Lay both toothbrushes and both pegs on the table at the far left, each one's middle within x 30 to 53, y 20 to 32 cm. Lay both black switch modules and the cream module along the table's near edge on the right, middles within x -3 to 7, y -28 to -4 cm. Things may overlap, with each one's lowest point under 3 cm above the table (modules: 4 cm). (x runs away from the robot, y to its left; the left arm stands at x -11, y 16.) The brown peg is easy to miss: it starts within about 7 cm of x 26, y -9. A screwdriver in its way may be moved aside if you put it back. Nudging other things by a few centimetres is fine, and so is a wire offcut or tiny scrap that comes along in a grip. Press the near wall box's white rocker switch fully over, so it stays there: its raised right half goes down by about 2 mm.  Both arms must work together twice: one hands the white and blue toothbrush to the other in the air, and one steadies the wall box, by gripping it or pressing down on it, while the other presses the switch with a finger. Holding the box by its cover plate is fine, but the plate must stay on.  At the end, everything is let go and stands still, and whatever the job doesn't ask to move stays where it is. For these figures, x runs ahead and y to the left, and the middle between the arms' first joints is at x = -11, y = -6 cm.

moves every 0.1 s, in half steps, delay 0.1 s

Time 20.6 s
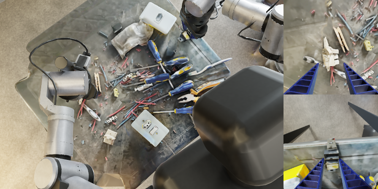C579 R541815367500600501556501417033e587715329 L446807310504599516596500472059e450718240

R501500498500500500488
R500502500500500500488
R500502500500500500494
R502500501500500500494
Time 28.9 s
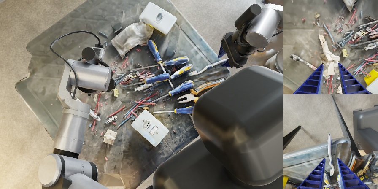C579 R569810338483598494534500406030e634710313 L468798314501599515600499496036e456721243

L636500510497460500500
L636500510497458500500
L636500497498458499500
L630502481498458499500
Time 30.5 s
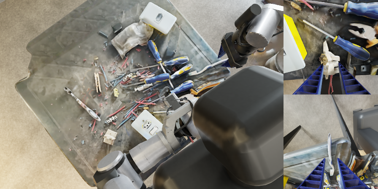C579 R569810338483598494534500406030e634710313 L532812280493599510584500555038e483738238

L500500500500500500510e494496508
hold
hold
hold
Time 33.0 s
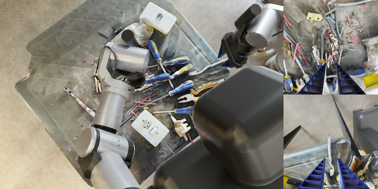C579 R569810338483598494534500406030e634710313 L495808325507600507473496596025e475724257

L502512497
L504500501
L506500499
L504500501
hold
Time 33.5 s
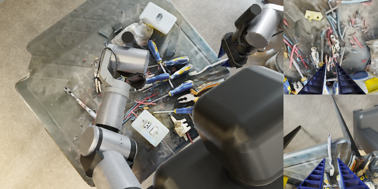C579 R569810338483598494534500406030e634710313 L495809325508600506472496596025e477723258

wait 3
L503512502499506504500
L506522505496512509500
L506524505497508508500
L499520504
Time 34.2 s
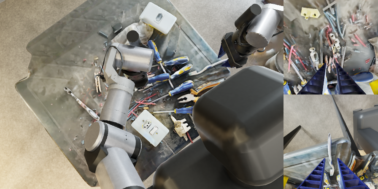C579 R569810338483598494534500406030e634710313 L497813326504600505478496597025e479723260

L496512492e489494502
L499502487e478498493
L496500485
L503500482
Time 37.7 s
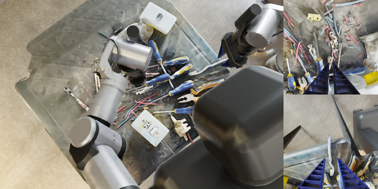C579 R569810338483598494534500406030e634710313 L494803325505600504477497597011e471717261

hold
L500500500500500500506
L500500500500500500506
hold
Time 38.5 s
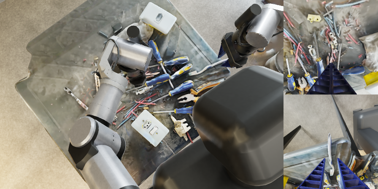C579 R569810338483598494534500406030e634710313 L494803325504600504477497597002e470717261

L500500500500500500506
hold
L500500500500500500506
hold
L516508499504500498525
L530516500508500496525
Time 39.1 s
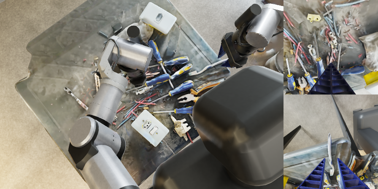C579 R569810338483598494534500406030e634710313 L495803326505600506477495597008e470718261

L538520496508502493516
L538520498508502493500
L526512499
L510504497
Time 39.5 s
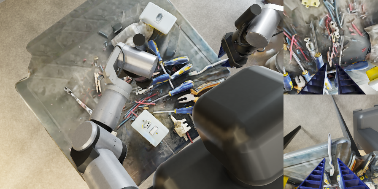C579 R569810338483598494534500406030e634710313 L502807326509599511477492597024e471720259

L502516501
L502532504
L502542501
L500542500
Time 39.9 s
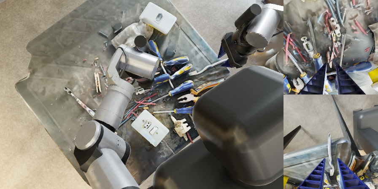C579 R569810338483598494534500406030e634710313 L502810327509599511478491597024e473721259

L501534498e513494512
L501524498e509492511
L496510502
hold
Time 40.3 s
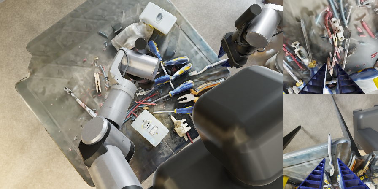C579 R569810338483598494534500406030e634710313 L502817327508599511477492597024e476721261

hold
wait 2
L500500500500500500495
L500500500500500500495
L500500500500500500492
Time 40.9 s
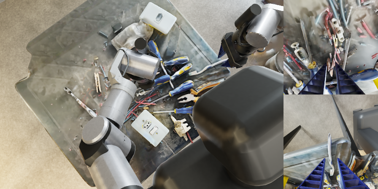C579 R569810338483598494534500406030e634710313 L503816327509599511477492597020e476721261

L500500500500500500492
L500500500500500500492
L500500500500500500493
L500500500500500500495
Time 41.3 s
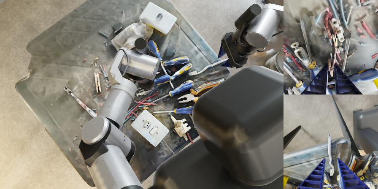C579 R569810338483598494534500406030e634710313 L503816327509599511477492597016e476721261

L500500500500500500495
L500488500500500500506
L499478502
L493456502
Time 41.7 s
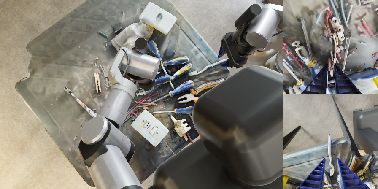C579 R569810338483598494534500406030e634710313 L503815327509599510478492597016e475720261

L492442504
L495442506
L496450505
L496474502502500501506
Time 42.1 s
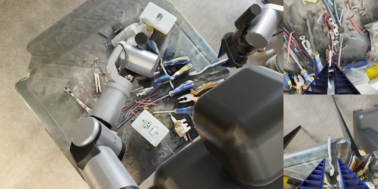C579 R569810338483598494534500406030e634710313 L502804327509599510478492597012e470718260

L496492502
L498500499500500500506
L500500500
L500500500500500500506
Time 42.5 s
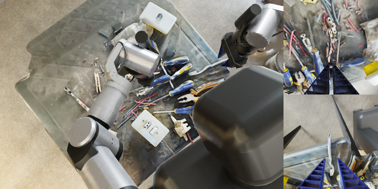C579 R569810338483598494534500406030e634710313 L502803327508599511478491597008e469717260

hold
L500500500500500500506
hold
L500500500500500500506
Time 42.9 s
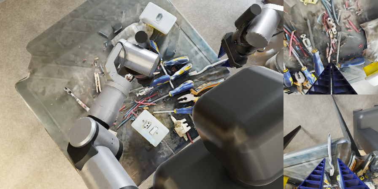C579 R569810338483598494534500406030e634710313 L502803327508599511478491597004e469717260

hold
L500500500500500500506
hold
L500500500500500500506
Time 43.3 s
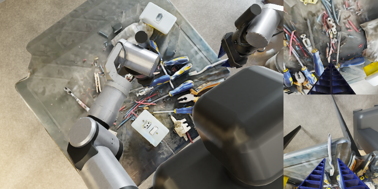C579 R569810338483598494534500406030e634710313 L502803327508599511478491597000e469717260

hold
L508508499502500497524
L518516496504498495524
L520520493502498494515
L522520494502498494500
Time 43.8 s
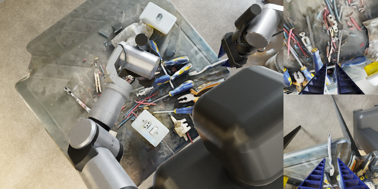C579 R569810338483598494534500406030e634710313 L504804327511599513476490597022e469719259

L514514495
L504508495
L502518501
L504534505
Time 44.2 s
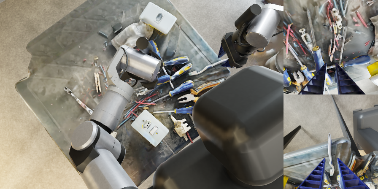C579 R569810338483598494534500406030e634710313 L506807327513598514476490596023e471720258

L503542502
L502540501
L502532501
L502524501e510494510
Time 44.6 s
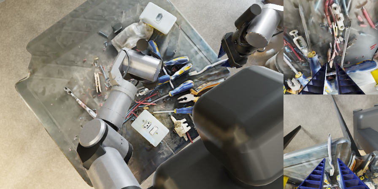C579 R569810338483598494534500406030e634710313 L507814328513598514476490596023e475721260

L500514500e501492508
L496504499
hold
hold
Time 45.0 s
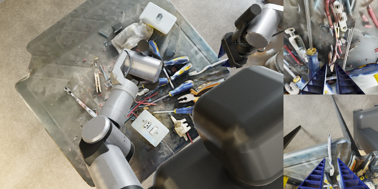C579 R569810338483598494534500406030e634710313 L507816328513598513476490596023e476721261

hold
hold
L497502500
L497504500
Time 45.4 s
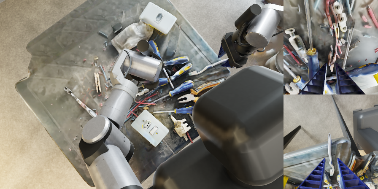C579 R569810338483598494534500406030e634710313 L507816328513598513476490596023e476721261

L499506502
L502504501
L503504500
L501506498
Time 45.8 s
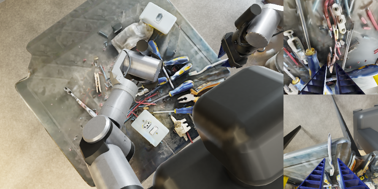C579 R569810338483598494534500406030e634710313 L507817328512598514476490596023e477721261

L500500500
hold
L500498500
hold
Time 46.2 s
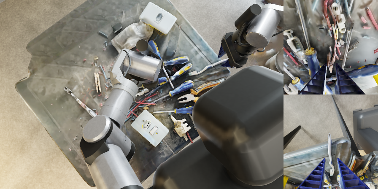C579 R569810338483598494534500406030e634710313 L507817328513598513476490596023e477721261

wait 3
L500500500500500500495
L500500500500500500495
L500500500500500500490
L500500500500500500491
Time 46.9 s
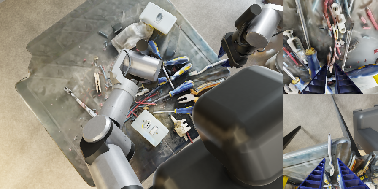C579 R569810338483598494534500406030e634710313 L507817328513598513476490596018e477721261

L500500500500500500492
L500500500500500500493
L500500500500500500495
L500500500500500500495
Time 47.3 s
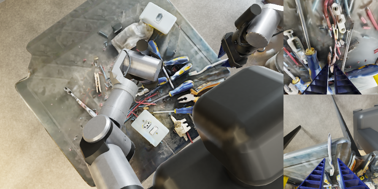C579 R569810338483598494534500406030e634710313 L507817328513598513476490596014e476720261

L499488502500500500505
L496478502
L495456506
L495442506
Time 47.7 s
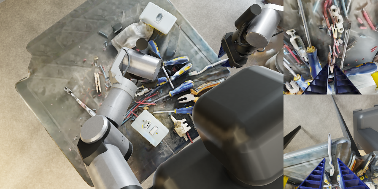C579 R569810338483598494534500406030e634710313 L506814328512598513475490596014e475720261

L496442509
L495452506
L498474503
L500492503
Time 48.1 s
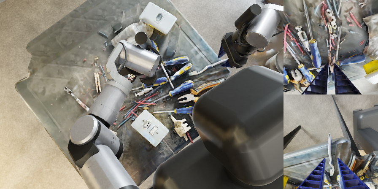C579 R569810338483598494534500406030e634710313 L505803330512598514476490596014e469717261

hold
hold
L481500489502504501500
L461500482500506503500
L428502467501514506500
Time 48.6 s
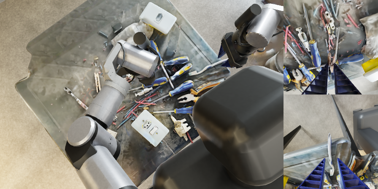C579 R569810338483598494534500406030e634710313 L501803328512598514478489597014e465716258

L412502458502522507500
L393504449503528510500
L396502449503532510500
L392502448502534511500
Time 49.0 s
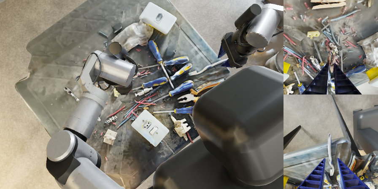C579 R569810338483598494534500406030e634710313 L480803319508599514499486599014e454714250

L392502448501538513500e457490447
L391502450501538513500e462492447
L391502450502536511500
L388502450502534511500
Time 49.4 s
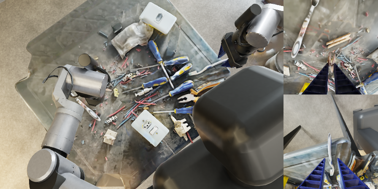C579 R569810338483598494534500406030e634710313 L457803309503599513528486595014e445710240

L389502449502532511500
L387502447500528510500
L387502447499524509500
L386502449498514506500
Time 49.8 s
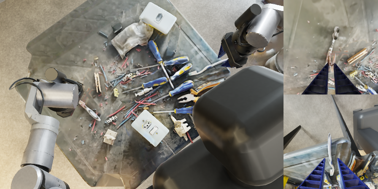C579 R569810338483598494534500406030e634710313 L435803298499599514550489586014e439706232

L386502449499506504500
L394520452e502512487
L406538456e515524506
L450552471
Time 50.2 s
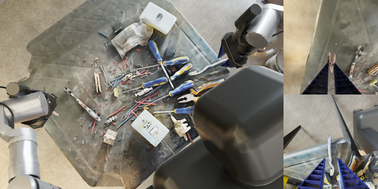C579 R569810338483598494534500406030e634710313 L414807289498599514554490583014e439707230

L479554487
L500544500
L497528500
L497512500500500500514
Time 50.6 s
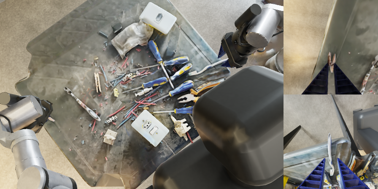C579 R569810338483598494534500406030e634710313 L411815288498599513553490584014e442711234

L502504501500500500512
L502500501500500500508
hold
hold
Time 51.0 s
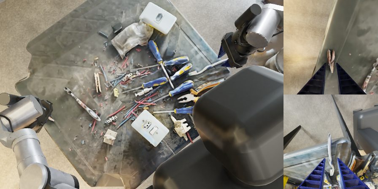C579 R569810338483598494534500406030e634710313 L411815288498599513553490584025e443711234

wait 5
L500480500
L500458497
L525444513499512502500
L555442530499524502500
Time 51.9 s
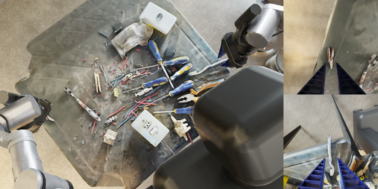C579 R569810338483598494534500406030e634710313 L412808288497599512554491584025e440708232

L586458558500540503500
L595478567498548506500
L607490573498556506500
L603490573498558506500
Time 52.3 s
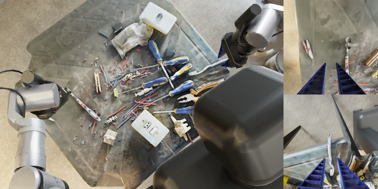C579 R569810338483598494534500406030e634710313 L431803301498599512579494561025e441706236

L600488570497556508500
L603488570498554506500e544514565
L590508563498546503500e554522564
L578530559498536503500
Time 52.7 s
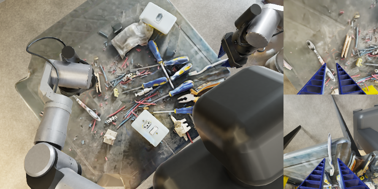C579 R569810338483598494534500406030e634710313 L449801313498599511595498530025e447708247

L537544534498518503500
L511548513499506502500
L492532497
L500512497
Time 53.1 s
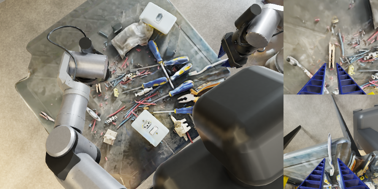C579 R569810338483598494534500406030e634710313 L456809320498599511598500518025e457712255

hold
hold
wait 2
L503518502501502498500
L505534504501504498500
